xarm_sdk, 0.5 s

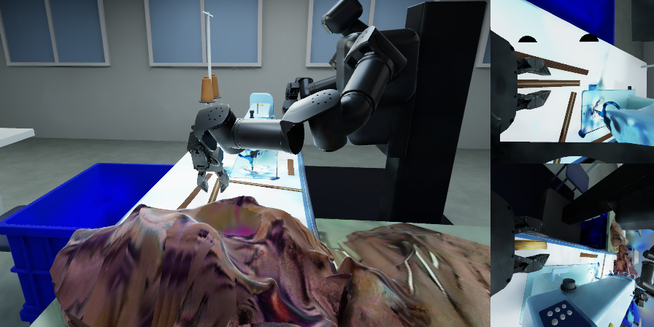R 194 -409 69, -10 70 -71, 99 14 0, 49. L 471 203 18, 2 -53 -85, -100 -4 0, 43. Camera 266 1211 446, 10 -94 -32, -99 -10 0
right.set_servo_cartesian([194.3, -408.6, 69.3, 180.0, -45.1, 98.3])
right.set_gripper_position(387)
left.set_servo_cartesian([471.3, 202.8, 17.6, -179.9, -31.9, -87.8])
left.set_gripper_position(336)

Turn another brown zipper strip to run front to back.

right.set_servo_cartesian([194.3, -408.6, 69.2, 180.1, -45.1, 98.2])
right.set_gripper_position(386)
left.set_servo_cartesian([471.3, 202.3, 16.0, -180.0, -32.1, -87.5])
left.set_gripper_position(86)
